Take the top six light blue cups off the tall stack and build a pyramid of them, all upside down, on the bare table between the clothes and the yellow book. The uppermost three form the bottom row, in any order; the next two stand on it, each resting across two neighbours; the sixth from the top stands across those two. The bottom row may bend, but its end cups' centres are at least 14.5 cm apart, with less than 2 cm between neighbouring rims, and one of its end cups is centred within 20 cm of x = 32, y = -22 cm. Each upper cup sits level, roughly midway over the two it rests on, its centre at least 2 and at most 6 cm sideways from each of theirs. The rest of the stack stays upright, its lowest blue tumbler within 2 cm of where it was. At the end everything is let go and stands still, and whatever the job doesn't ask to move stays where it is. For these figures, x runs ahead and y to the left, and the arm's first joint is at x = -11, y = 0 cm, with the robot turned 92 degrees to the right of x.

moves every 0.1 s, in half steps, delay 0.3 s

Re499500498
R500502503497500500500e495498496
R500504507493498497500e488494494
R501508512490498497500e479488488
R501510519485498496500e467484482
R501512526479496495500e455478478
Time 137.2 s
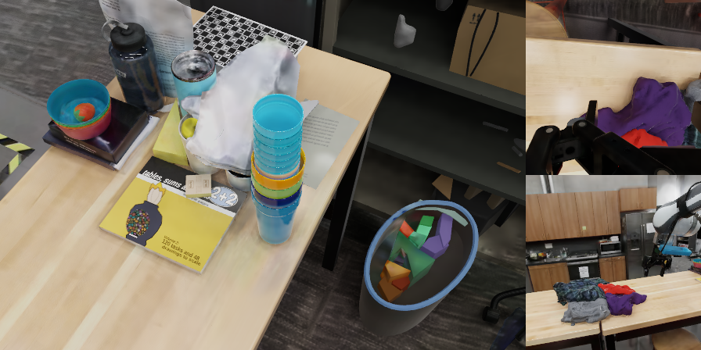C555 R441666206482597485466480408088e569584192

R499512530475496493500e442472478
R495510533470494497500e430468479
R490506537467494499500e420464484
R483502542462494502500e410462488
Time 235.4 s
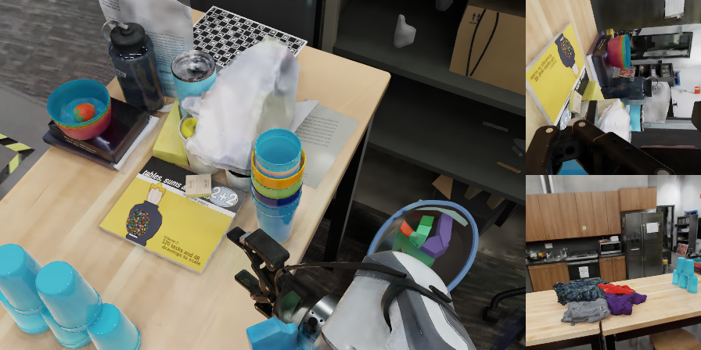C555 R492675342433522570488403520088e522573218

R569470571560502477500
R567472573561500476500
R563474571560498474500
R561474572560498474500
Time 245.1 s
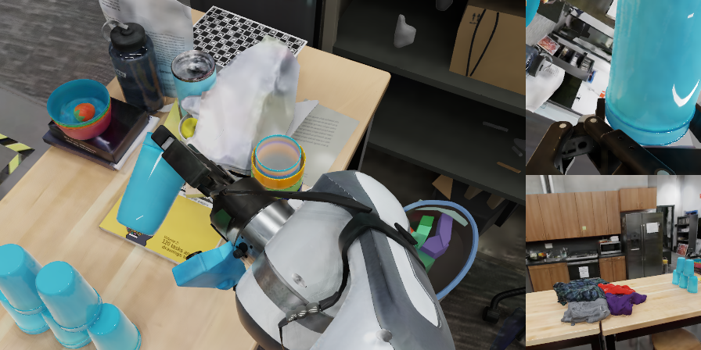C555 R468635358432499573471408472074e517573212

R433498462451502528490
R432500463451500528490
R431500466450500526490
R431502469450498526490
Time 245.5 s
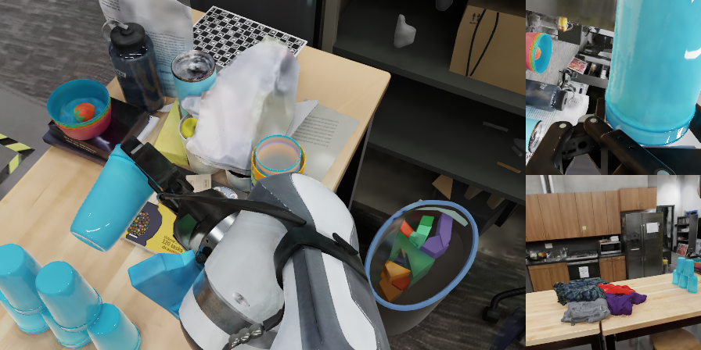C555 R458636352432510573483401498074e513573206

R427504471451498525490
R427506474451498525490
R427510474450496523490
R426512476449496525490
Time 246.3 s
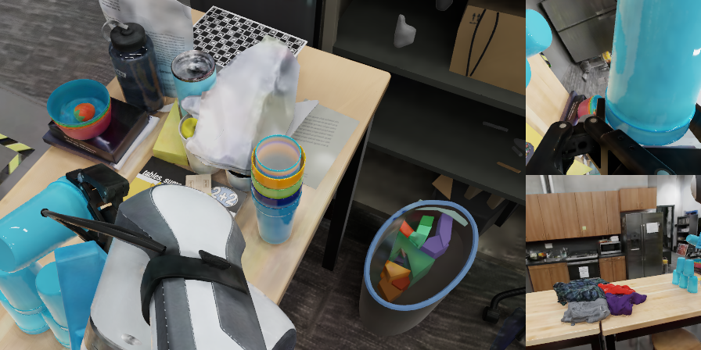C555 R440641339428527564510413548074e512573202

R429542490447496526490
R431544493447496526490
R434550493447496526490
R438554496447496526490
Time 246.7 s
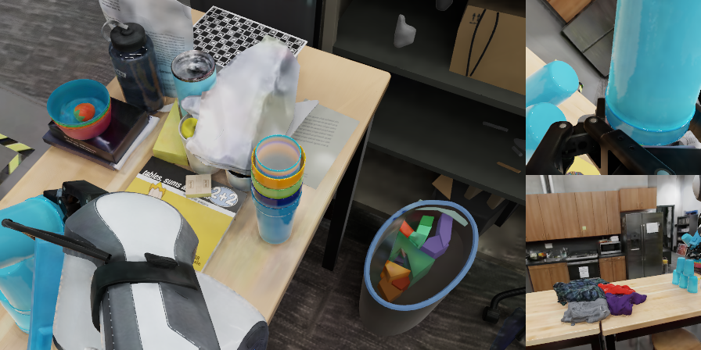C555 R430648333423533555521433571074e513573206

R444554498448496527490
R448552500448496527490
R455546503448494530490
R459542505448494530490
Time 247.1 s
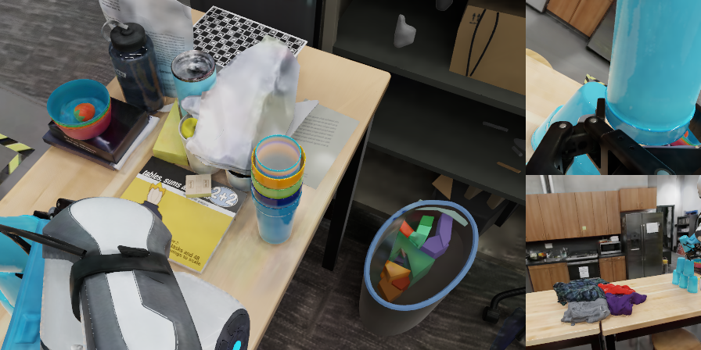C555 R424656330420537546529457585074e513573212

R466534507448494530490
R474530511449494532490
R479524512463494524490
R483520514479494515490
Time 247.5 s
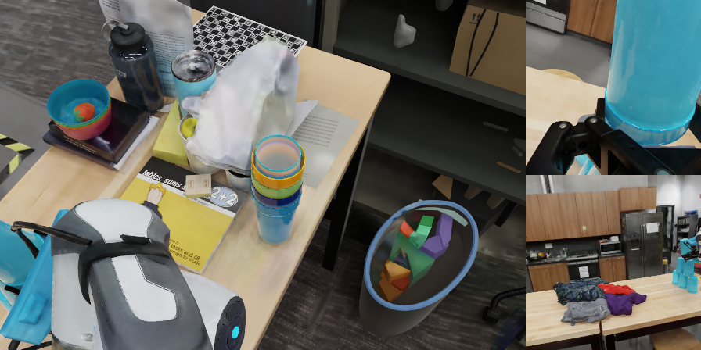C555 R421663329416538538533482592074e514574219

R483518514490492510490
R483514510496492508490
R483506510497492507490
R485506510499492506490
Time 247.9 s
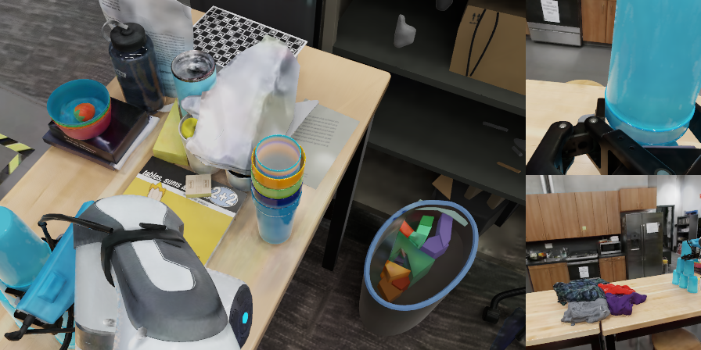C555 R420668329413536533535499594074e515575224

R485508510502492506490
R485506510502492506490
R485508510502492506490
R487508512503492505490
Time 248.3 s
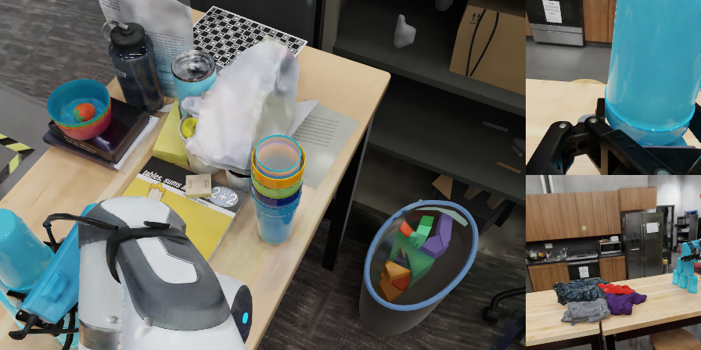C555 R420669329413537532535500594074e515576226

R487504512503492505490
R487502512503494505490
R487500512503494505490
R487500512503494505490
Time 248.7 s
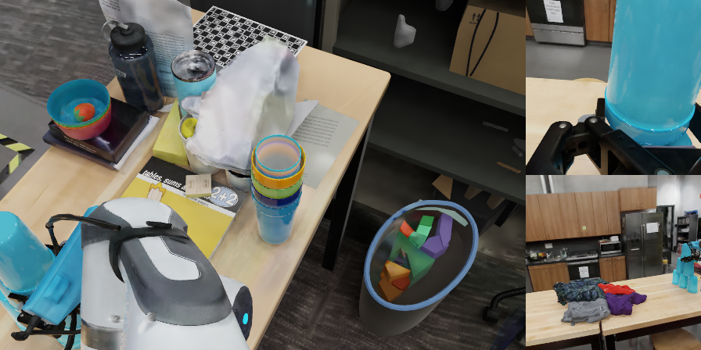C555 R420671329413537532534501594074e515576227

R487500512503494505490
R487500512503494505490
R488500511503494505490
R491500509502496503490
R495500503
hold
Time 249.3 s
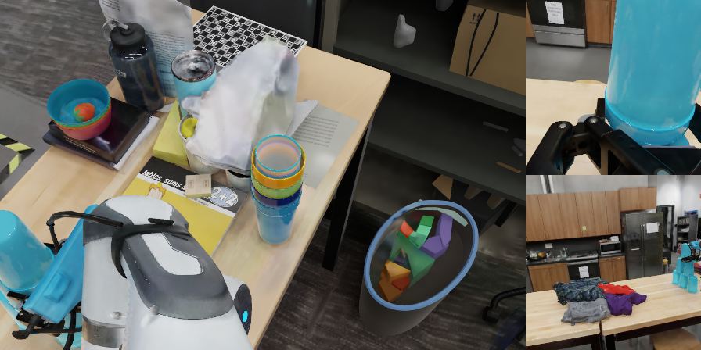C555 R419671330412535531533500594074e515577229

R497500495
R498500494
R499500496
R502500496
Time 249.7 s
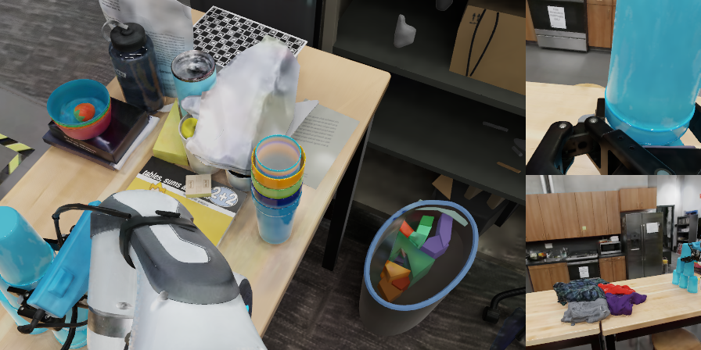C555 R418671331411534530532500595074e515578231

R503500498
R504500499
R503500498
R503500498
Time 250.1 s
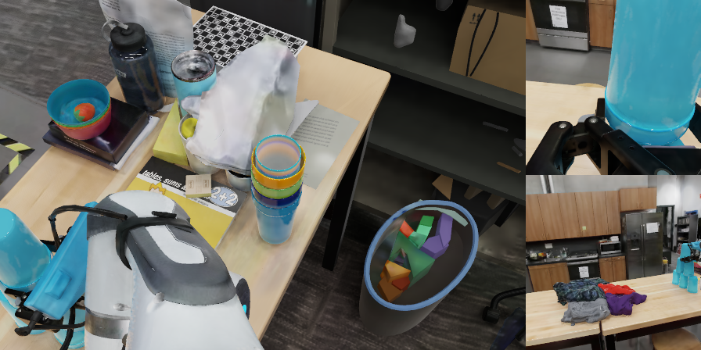C555 R418671331411534530532500595074e515578231

R503500498
R503500498
R503500498499500498514
R503500498499500498514
R503500498499500498514
R503500498500500500507
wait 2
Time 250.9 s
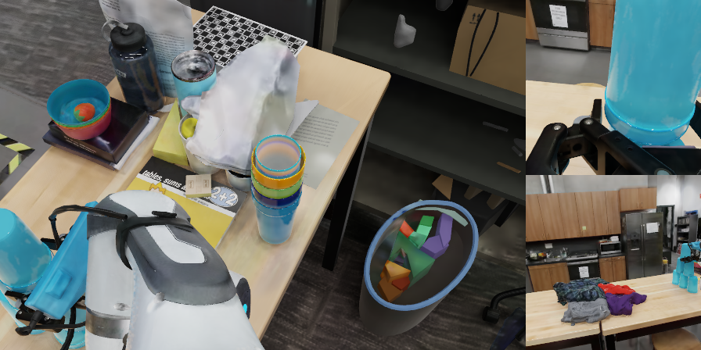C555 R418671331411534530531500595088e515578231

hold
hold
hold
hold
hold
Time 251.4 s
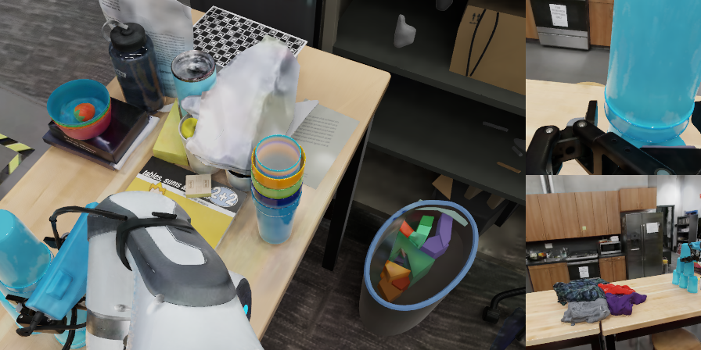C555 R418671330411534530532500595088e515577230

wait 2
R504490499
R510482497
R527472490
R544466483
R557464476
R563464472
R564466469
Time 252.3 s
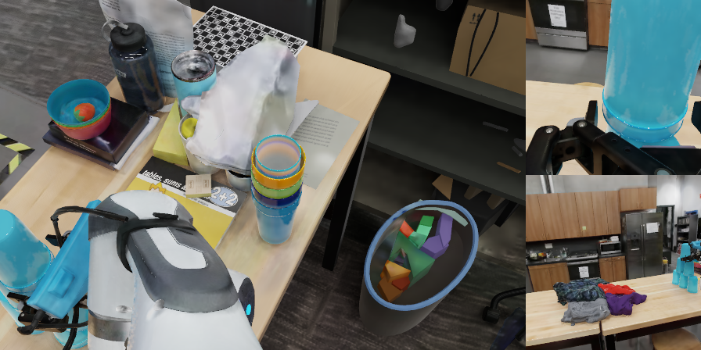C555 R421669330411534530532500595088e515576227

R559470470
R545476473
R537480476
R530482481
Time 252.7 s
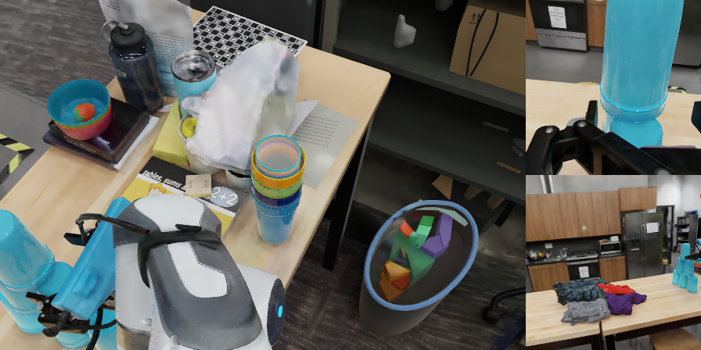C555 R431663327411534531533500595088e516574217

R527484483
R521488488
R517488490
R516488491
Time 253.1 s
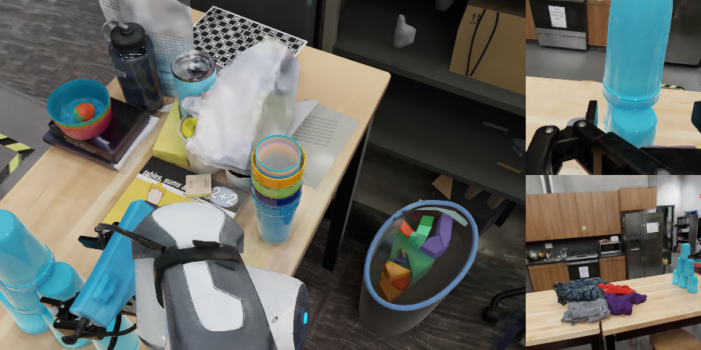C555 R435661325411534531533499595088e515573212

R516488491
R516488491
R516488491
R511492492
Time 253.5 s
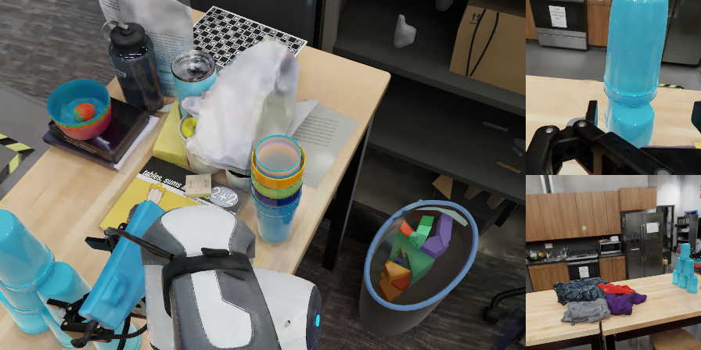C555 R437660324411534531533499595088e515573209

R506494495
R502496496
R500496497
hold
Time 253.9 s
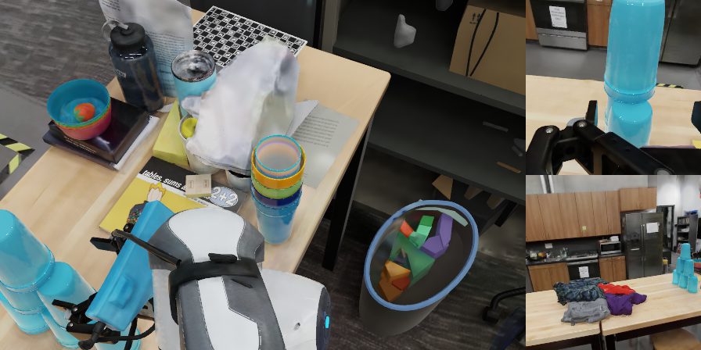C555 R439659323411534531533499594088e515572207

hold
hold
hold
hold
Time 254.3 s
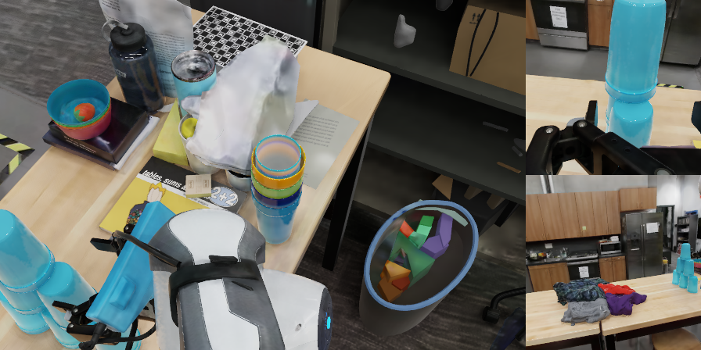C555 R439658323411534530532500595088e515572206

hold
hold
hold
hold
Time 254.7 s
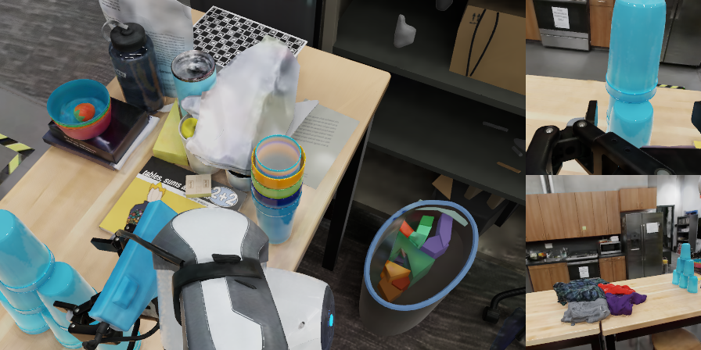C555 R440658323411534530532500595088e515572206

hold
hold
hold
hold
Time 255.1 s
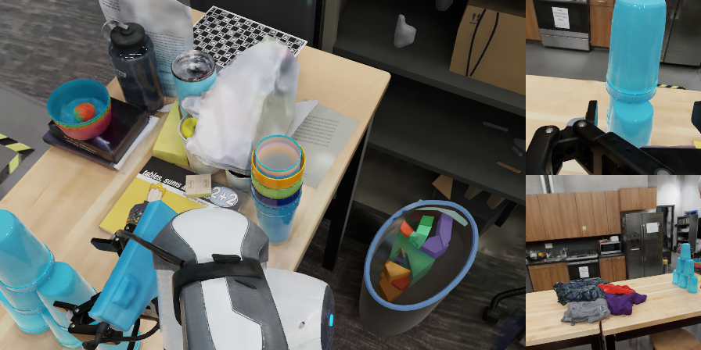C555 R440658323411534530532500595088e515572206

hold
hold
hold
hold
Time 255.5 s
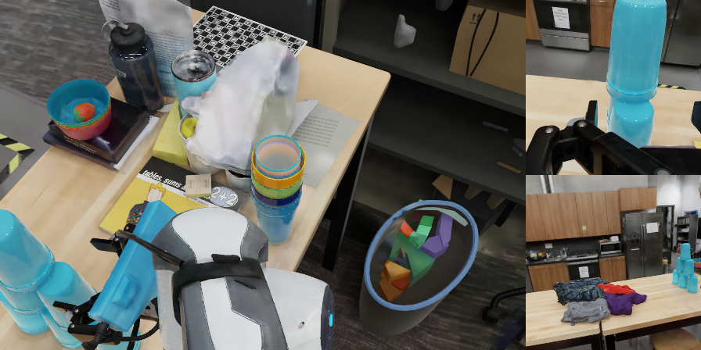C555 R439658323411534530531500595088e515572206

hold
hold
hold
hold
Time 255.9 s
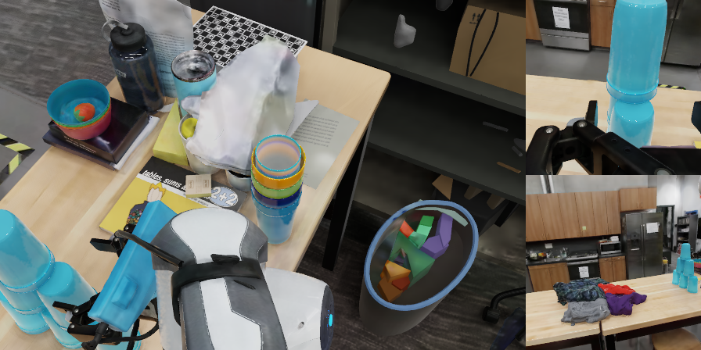C555 R439658323411534530531500595088e515572206

done
